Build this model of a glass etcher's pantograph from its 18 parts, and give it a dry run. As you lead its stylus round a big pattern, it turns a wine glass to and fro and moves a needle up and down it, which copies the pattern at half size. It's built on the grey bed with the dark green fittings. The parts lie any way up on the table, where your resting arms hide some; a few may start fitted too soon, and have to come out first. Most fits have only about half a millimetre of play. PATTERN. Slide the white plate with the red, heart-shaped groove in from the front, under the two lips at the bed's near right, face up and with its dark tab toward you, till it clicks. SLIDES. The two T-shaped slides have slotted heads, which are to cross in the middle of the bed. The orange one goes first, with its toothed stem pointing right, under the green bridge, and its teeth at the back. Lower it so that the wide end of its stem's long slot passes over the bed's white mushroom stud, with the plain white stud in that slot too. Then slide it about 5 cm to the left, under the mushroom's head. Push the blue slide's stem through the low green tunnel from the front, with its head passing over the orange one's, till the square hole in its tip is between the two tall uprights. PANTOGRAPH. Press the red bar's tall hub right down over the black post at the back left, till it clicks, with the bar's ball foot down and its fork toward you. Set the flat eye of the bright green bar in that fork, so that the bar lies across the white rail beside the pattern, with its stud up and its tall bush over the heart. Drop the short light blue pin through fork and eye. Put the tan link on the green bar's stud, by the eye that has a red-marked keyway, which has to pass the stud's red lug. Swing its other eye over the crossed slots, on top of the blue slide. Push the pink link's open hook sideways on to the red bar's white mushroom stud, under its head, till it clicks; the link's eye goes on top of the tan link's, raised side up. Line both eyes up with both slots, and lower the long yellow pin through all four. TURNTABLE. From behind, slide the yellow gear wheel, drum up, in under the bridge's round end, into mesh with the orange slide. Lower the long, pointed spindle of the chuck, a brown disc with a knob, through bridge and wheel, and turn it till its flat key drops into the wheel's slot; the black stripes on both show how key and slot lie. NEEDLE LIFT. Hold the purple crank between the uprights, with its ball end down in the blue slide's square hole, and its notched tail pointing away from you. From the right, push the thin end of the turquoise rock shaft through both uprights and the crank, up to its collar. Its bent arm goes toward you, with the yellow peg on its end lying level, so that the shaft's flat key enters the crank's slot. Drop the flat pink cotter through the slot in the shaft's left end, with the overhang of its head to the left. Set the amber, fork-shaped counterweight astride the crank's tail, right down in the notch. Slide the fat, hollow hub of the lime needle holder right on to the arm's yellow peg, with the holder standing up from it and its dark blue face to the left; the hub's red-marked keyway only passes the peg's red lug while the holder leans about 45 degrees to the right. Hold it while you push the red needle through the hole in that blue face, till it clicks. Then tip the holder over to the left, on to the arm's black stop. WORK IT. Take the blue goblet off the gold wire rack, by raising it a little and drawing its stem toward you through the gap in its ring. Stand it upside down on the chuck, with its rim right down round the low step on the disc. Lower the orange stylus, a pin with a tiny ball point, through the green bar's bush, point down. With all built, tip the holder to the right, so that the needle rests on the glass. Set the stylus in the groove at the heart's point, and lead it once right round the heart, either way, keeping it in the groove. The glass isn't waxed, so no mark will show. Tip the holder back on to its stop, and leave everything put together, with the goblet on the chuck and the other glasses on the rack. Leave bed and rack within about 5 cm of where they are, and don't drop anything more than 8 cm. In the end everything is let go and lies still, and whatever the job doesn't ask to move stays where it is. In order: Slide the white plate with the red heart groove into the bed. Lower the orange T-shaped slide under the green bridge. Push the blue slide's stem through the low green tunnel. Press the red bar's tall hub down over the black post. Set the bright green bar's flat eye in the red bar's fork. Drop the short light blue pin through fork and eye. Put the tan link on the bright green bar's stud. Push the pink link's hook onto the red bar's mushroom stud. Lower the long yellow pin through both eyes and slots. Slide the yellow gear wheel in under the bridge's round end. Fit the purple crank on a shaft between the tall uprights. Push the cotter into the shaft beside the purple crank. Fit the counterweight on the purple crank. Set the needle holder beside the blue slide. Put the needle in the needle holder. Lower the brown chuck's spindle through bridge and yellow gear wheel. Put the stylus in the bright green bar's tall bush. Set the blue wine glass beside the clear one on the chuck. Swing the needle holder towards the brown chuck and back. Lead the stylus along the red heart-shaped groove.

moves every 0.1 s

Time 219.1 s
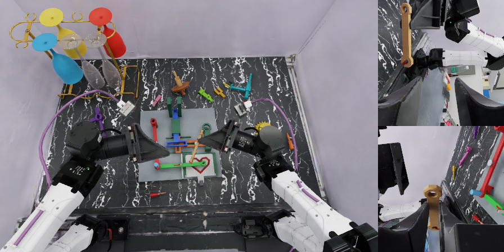C568 R508651301408506538518595527014 L485636287597509522516407466042

R478458487509486518490 L502495499504501498500
R482456488511488516490 L501496499503501499500
R485455490512490515490 L500497500
R484459491511490514490
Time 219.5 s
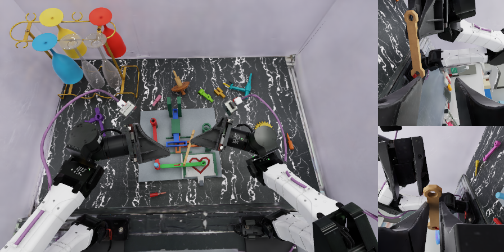C568 R502644299404495527502596528014 L485636287597507522515408464042

R489469492509493510490
R492473492509494509490
R494474492509495508490
R492475493509494508490
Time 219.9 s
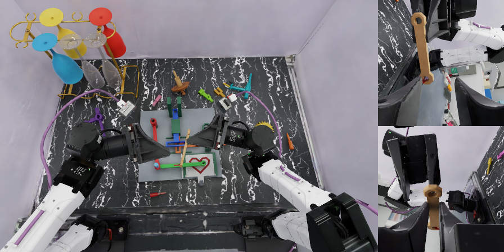C568 R499641298403489520495596528014 L485636287597507522515408464042

R492477493508495507490
R494479493508496506490
R495480493508496506490
R495480494508496507490
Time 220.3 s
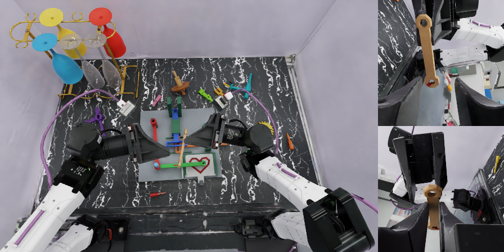C568 R497638298402487516492596528014 L485636287597507522515408464042

R495481495508497506490
R496483494508498505490
R498483494508499505490
R499484494508499505490
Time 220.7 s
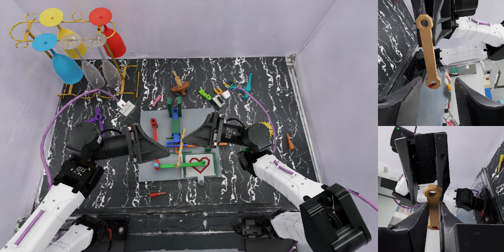C568 R496638298402485514490596528014 L485636287597507522515408464042

R500485495508500505490
R500486495508500504490
R500487496508500504490
R500488496507500503490
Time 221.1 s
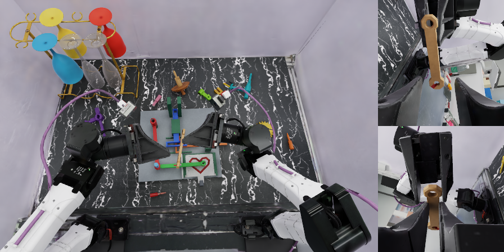C568 R496636297402483513488595530014 L485636287597507521515408464042

R500490498506501503490 L500498501
R500493499504501502490 L500498501
R501496499
R501497501
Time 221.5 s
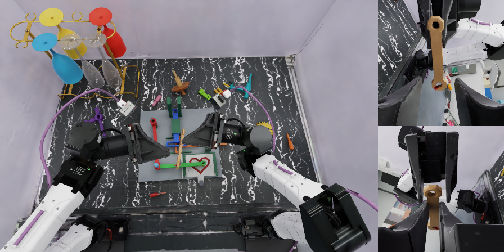C568 R496634296403481512486593534014 L485635287597507521515408463042

R501498501
hold
hold
hold
hold
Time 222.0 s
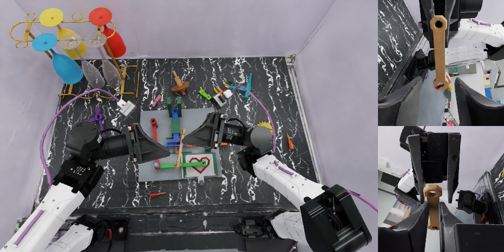C568 R496634296403480512485593534014 L485635287597507521515408464042

hold
R500503501
R500503501
R500503501
R500503501 L503500500
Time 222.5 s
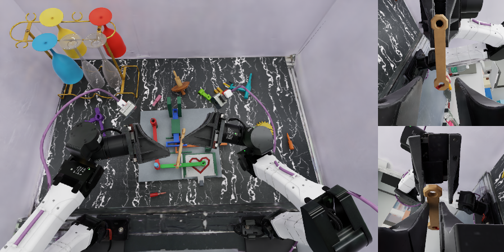C568 R496633296403480513485593534014 L485635287597507521515408464042

R500503501 L505499500
R500502501 L509499501500501500500
L512498502500502500500
L514498503499503500500
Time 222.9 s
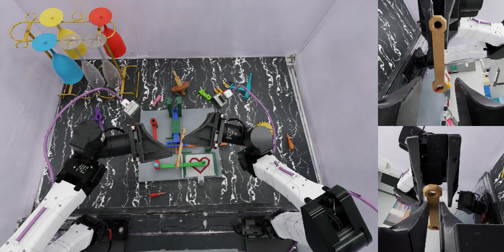C568 R496634296403480513486593534014 L487636287598508519514408464042

L515499504
L515499503499502500500
L514499502500502500500
L511497503
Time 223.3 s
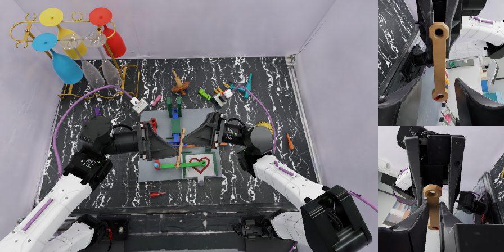C568 R496634296403480513486593534014 L491636287599509514514407466042

L509497504501500500500
L509497503501500500500
L510497504500501500500
L510499503
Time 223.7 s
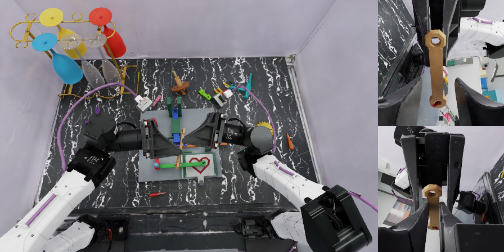C568 R496634296403480513486593534014 L494636288599509512513407466042

L510501503
L507500501
L505499502
L503497503
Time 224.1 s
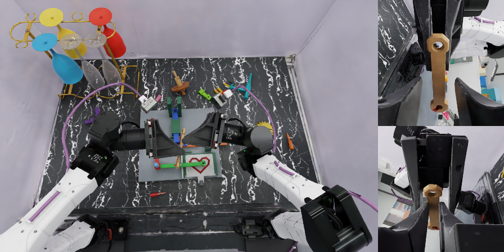C568 R496634296403480513486593534014 L495636288599510510513407466042

L502497503
L502498503
L502498503
L502498502
L502498501
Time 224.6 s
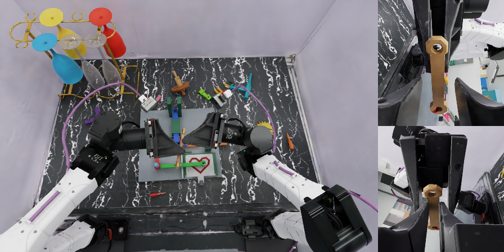C568 R496634296403480513486593534014 L496636289599510512514407466042

L501498501
L501498501
hold
hold
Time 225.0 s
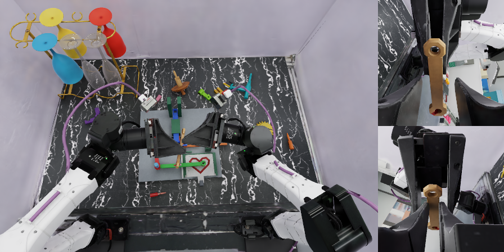C568 R496634296403480513486593534014 L496636289599509513513407465042

L500500499499501500460
L500500499499501500460
L500500499499501500471
L500499499500502500487
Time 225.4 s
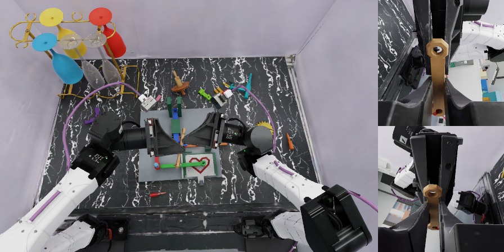C568 R496634296403480513485593534014 L496636289599510513514407466014

L500499499500502500487
L500499498500502500487
L499499498
L499499498
L499499498
L499499498
L499499498
L499499498
L499499498
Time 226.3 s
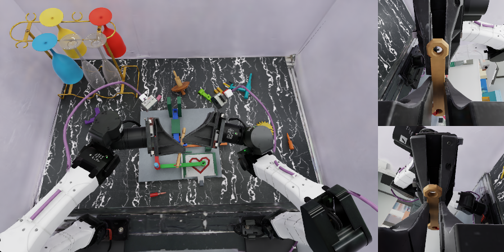C568 R496634297403480513486593534014 L496636289599510512514407466014

L499499498
L499499498
L500499497
L500500498
L500500498
L500500498
R500501499500499500514 L500500498
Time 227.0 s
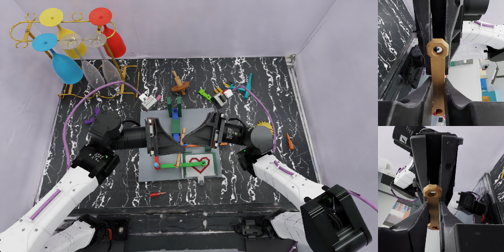C568 R496634297403480513486593534014 L496636289599510512514407466014

R500501499500499500511 L500500498
R504502498500500499510
R508501499500502500500 L500500503
R514502498500503500500 L500500504501497500490
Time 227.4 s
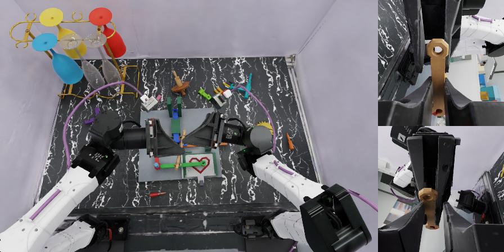C568 R496634296403481512486593534025 L496636288599510509512406467014

R519503497500504500500 L500500504501496500490
R518502496500504500500 L500500504502496500490
R518501498501504501500 L500499504502497500490
R516496497502504501500 L500500504501497500490
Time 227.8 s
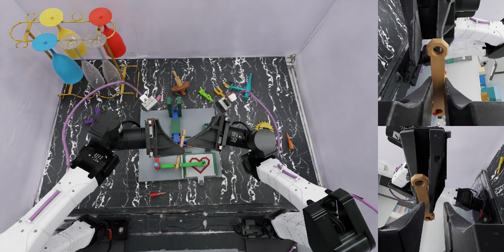C568 R499638296403483516489594531025 L496635288599509510512407466014

R515493496503503502500 L501502504
R515491496504503502500 L501502503
R515492496504503502500 L500502502
R515493496503503502500 L500503500
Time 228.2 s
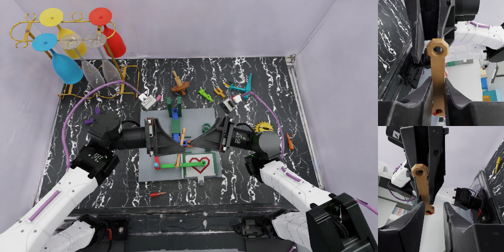C568 R503638296403484518490594531025 L496635289599509512513407465014

R514493496503503502500 L500503499
R510491496503502503500 L500503499
R507490497503502503500 L500503499
R506490497503502503500 L500503499
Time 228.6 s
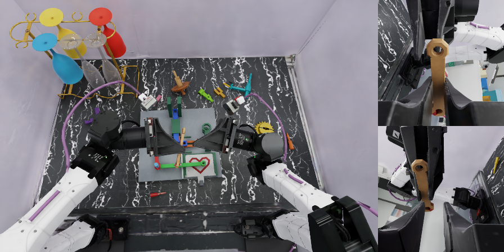C568 R504639295403484519490594531025 L496635289599509512513407465014

R506490497503502503500 L500502499
R506490497503501503500 L500502499
R505490498503501503500 L500502499
R503492499502501502500 L500502499
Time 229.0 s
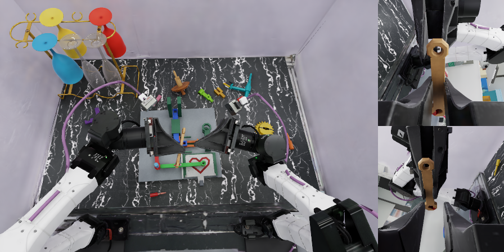C568 R505637295404482519489593534025 L496635289599509512513407465014

R501496499 L500502499
L500502499
L500502499
R500502502 L500502499
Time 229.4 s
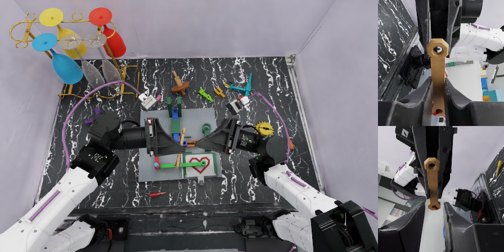C568 R506636294404481519488593535025 L496635289599509512513407465014

R500502502 L500502499
R500502502 L500502499
R500502502 L500502499
R500502502
R500502502
R500502502
R500502502
R503504499500501498500 L500504501501500503490
R506507497501501495500 L501508501502501505490
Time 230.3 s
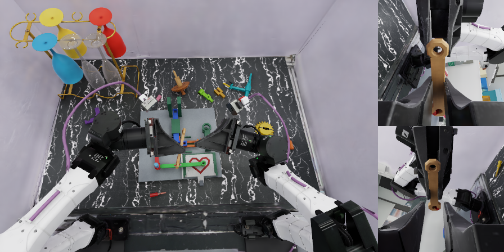C568 R506636294404481520489593534025 L496636289599510512513407466014

R512512491503501490500 L502517503503502511490
R516514485507500486500 L503523505505502515490
R522519476510499481500 L504529509508502521490
R525527473510498476500 L503533511510502524490
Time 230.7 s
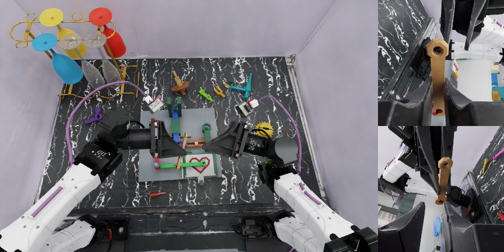C568 R512637292403490524500591541025 L497643289597522509524410463014

R526535472508498474500 L502537512511503527490
R525539471506497473500 L500541511511503529490
R522537473504496476500 L499543511511503530490
R520531475504495478500 L498543510511503531490
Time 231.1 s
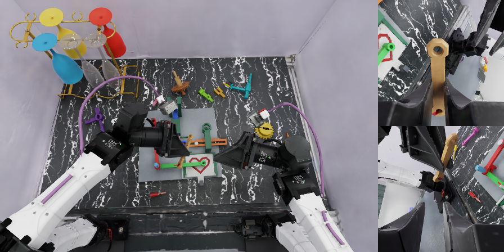C568 R520645286404510528523585547025 L500654291589545508543422455014

R518524476504494482500 L497542511512503531490
R515519477504494484500 L496541512512503531490
R512513479504494488500 L495540512512503530490
R508507480505494491500 L495539513512503530490
